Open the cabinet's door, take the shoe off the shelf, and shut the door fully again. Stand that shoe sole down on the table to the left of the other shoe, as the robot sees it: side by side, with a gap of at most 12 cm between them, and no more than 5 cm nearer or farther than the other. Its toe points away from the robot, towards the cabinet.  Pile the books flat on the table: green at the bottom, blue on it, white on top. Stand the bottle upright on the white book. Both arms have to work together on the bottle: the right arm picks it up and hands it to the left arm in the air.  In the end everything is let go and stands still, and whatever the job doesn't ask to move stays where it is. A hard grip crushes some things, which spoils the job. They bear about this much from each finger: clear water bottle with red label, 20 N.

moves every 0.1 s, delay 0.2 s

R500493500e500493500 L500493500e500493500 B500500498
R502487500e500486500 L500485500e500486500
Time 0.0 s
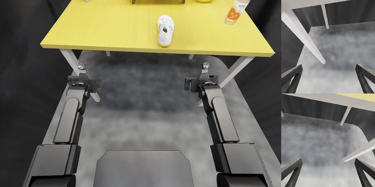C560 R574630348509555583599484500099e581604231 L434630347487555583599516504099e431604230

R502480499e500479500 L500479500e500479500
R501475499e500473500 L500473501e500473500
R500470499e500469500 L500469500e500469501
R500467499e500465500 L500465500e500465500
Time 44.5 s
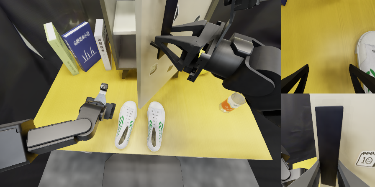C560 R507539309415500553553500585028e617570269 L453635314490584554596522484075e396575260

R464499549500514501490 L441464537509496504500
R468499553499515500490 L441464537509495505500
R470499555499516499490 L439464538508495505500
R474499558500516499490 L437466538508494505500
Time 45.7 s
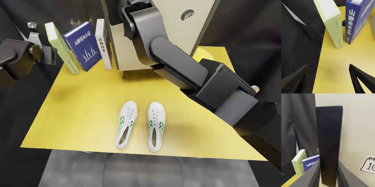C560 R480539356453499588588501547027e567574297 L396598356473575560596523515075e378545261

R499499511500503500539 L477474546493477484500
R499498506500501500533 L479481534494481487500
R499498505499501500513 L482487525495485490500
R505498493 L486495512497491494500
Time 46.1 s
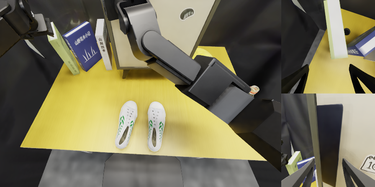C560 R479539361457499590590500543057e564572298 L392588374477587544592505538075e388542278

R511497480 L490497505499495497500
R520498461501501501500 L493499500500497498500
R530507452 L495498500
R544520460499506499509 L496498501
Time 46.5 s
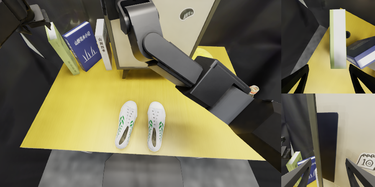C560 R482537357459499591591502541064e565574297 L389586379479590538589502546075e392539285

R554523469499511499509 L496498500
R556530476497512499508 L496498500
R558532479497513499500 L498498501
R559533480497514499500 L498498501
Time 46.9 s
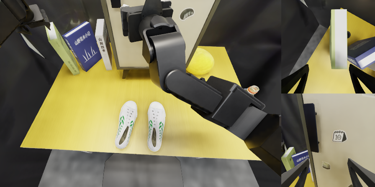C560 R501544343471500596596502529073e577581288 L388587379479590538588500547075e392539285

R559532480496514499500 L499498501
R556530482496513499500 L501497501
R554525485498513499500 L501498500
R543518488499510499500
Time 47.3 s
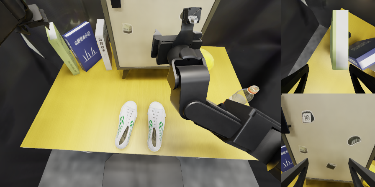C560 R523557335490505599599502510075e590588274 L388586379479590538588500548075e392539285

R533515491498508499500
R519506496499505499500
R509501499
R505499500
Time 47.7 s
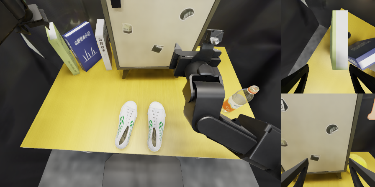C560 R537564331502507600600502498075e598590264 L388586379479590538588500548075e392539285

R504498501
R504499501
R504498501
R504499500
R503499500
hold
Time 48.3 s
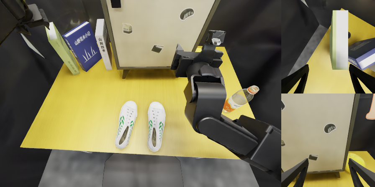C560 R539564331503507600600501497075e599590263 L388586379479590538588500548075e392539285

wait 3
B506500500
B510500500
B515500500
B518500500
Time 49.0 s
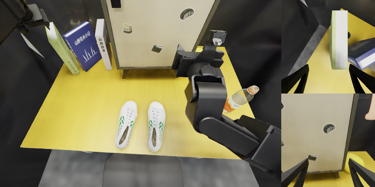C560 R539564331504507600600501496075e599590263 L388586379479590538588500548075e392539285

B519500500
B519500500
B519500500
B519500500
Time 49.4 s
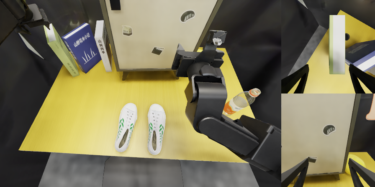C560 R539565330504507600600501496075e598590262 L388587379480590538588500547075e392540285

B519500500
B520500500
B520500500
B520500500
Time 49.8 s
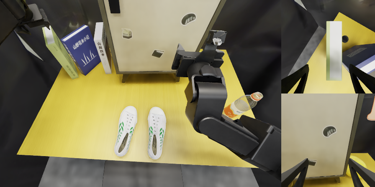C560 R541569331505507600600501495075e600594262 L390591380480590538588500547075e393544286

B515500500
B510500500
B505500500
hold
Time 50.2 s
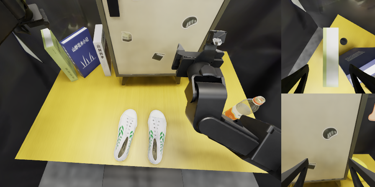C559 R541564332504507600600501496075e600589264 L390586382480590538588500547075e394539287

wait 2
L499511503500501500500
L499522505
L496532505498500500500
L496541503497501500500
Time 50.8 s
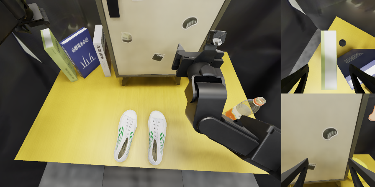C560 R540563331506507600600501494075e599588262 L390585385480589541590499544075e393539289

L493540501497499500500
L491534500497498500500
L491528501497498500500
L492527502497498499500
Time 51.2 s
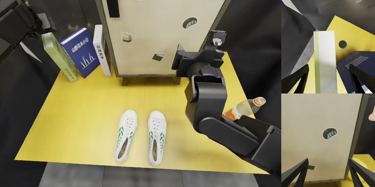C560 R540563331506507600600501494075e599588262 L390596388481589542591499542075e397542292

L493518500498498499473
L493509497498497500473
L495503497499498500485
L495502497
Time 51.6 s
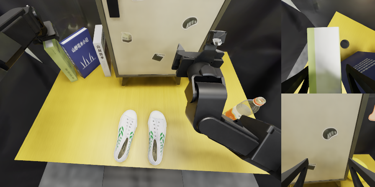C560 R540563331506507600600501494075e599588262 L389604389482590540591500542055e401544295

L494502497
L495501498
L496501498500499501460
L498500499500499501460
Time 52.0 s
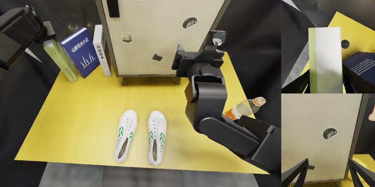C560 R540563331506507600600501494076e599588262 L389604389482590540590500543047e401544295

L500499500500500500463
L501499501500501500463
L499499500500500500463
L499491500
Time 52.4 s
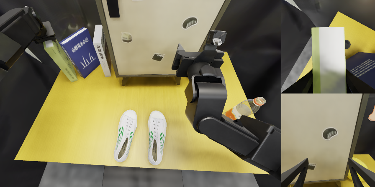C560 R540563331506507600600501494076e599588262 L388605389481590540590500543038e401544295

L499484499
L501479500
L501475503
L502479505502502501490
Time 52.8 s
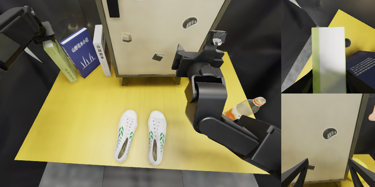C560 R540563331506507600600501494076e599588262 L388604387482591537590500544038e401543294

L502483507503502502490
L502488505
L501490504
L501491504
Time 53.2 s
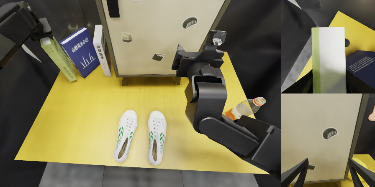C560 R540563331506507600600501494076e599588262 L388600387482591538590499544038e399542293

L500491503
L500492503
L500493503
L500497501
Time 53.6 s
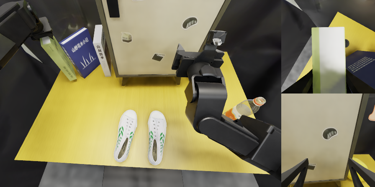C560 R540563331506507600600501494076e599588262 L388599388482590539590500544038e399542293

hold
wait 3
L504498489501504504490
L508496478503509508490
L516495463505516513490
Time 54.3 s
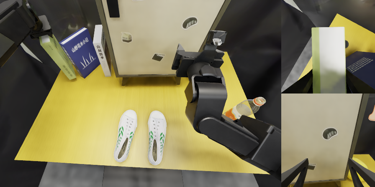C560 R540563331506507600600501494076e599588262 L388597388480589540590500543038e397542292

L523502451505519517490
L532500446506524519490
L536496446507525519490
L536500443507524518490
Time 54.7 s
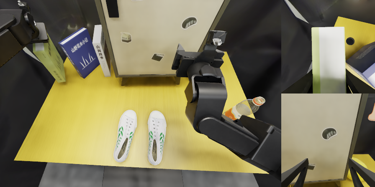C560 R540563331506507600600501494076e599588262 L390593374469580552594518527038e385544277

L534506441506524519490
L533515439504523519490
L531519439504522518490
L529525438504522518490
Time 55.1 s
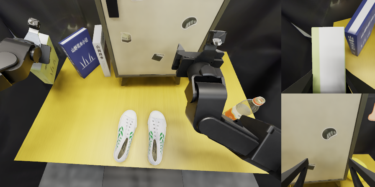C560 R540563331506507600600501494076e599588262 L399591354467560572589546502038e375541261

L526529437503521518490
L523536437502520518490
L522539438503519518490
L519545440503518518490
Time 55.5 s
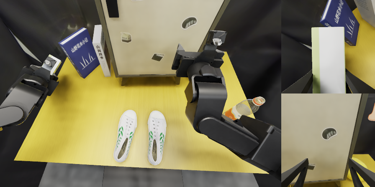C560 R540563331506507600600501494076e599588262 L410597332477541588568572485038e371541251

L515550442502517519490
L510555446502515520490
L512557447503514519490
L509555451503513518490
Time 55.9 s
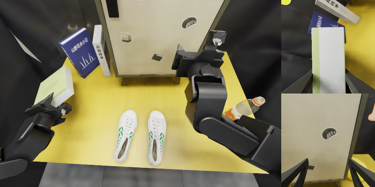C560 R540563331506507600600501494076e599588262 L420609309495526597540589478038e372548247

L506553454502512518490
L501544467502508514490
L497541478500504508490
L496534490500501505490
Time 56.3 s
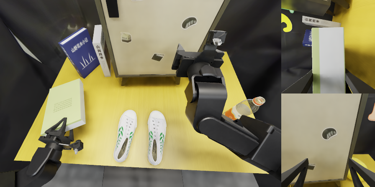C560 R540563331506507600600501494076e599588262 L427626291511518598513597480038e377561242

L496532493499500503490
L497530495
L495530495498498502490
L496521494498499502490
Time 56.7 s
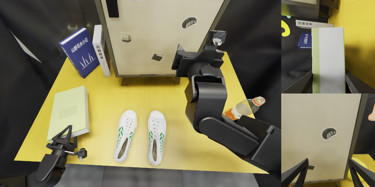C560 R540563331506507600600501494076e599588262 L427637289514517598508598482038e382569241

L496512494
L497506494
L496506494
L496505494
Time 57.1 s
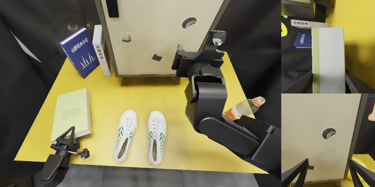C560 R540563331506507600600501494076e599588262 L427642289514517598507598481038e385573241

L496506494
L498504496
L499502499
hold
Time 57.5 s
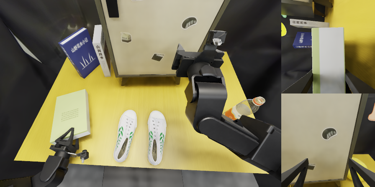C560 R540563331506507600600501494076e599588262 L426643288513518597507598481038e385573241

hold
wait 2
L500502502496500501514
L500504504492500503508
L503502505491501503540
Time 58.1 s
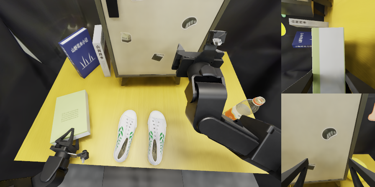C560 R540563331506507600600501494076e599588262 L426644288512520597507598479038e385573241

L502495510492501501540
L502495510490501502539
L504495507489502503520
L505495503486502503508
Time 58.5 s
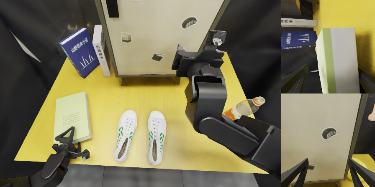C560 R540563331506507600600501494076e599588262 L425649287510536593501593464082e383570243

L506497500484502504500
L505496488489503502500
L503495478494502500500
L500494475496501500500
